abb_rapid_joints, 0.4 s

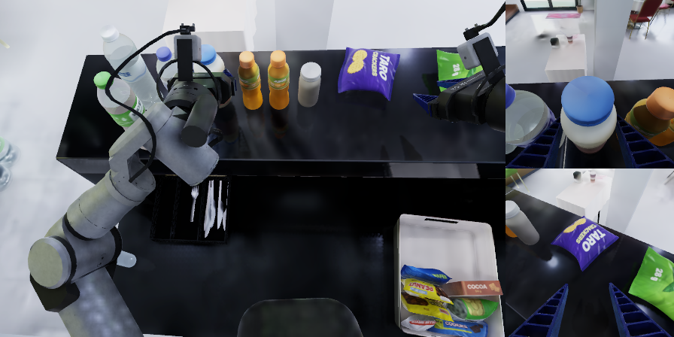R joints 12 -134 -31 -77 32 -54 66, 525 -325 526, 71 34 -62, 43 -90 0, 56. L joints -106 57 -52 -87 56 78 38, 612 112 536, 89 -8 -45, -10 -100 0, 64. Camera 141 -10 1099, 39 7 -92, -4 -100 -9
T_ROB_R: MoveAbsJ [11.8,-133.6,-30.7,-77.3,32.1,-54.1,66.2], vmax, fine, tool0;
T_ROB_R: g_MoveTo 56.0;
T_ROB_L: MoveAbsJ [-105.6,56.6,-52.2,-86.7,55.8,78.0,37.7], vmax, fine, tool0;
T_ROB_L: g_MoveTo 64.0;

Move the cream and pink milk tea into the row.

T_ROB_R: g_MoveTo 56.3;
T_ROB_L: MoveAbsJ [-103.3,55.6,-51.0,-87.5,53.7,78.3,37.5], vmax, fine, tool0;
T_ROB_L: g_MoveTo 49.0;
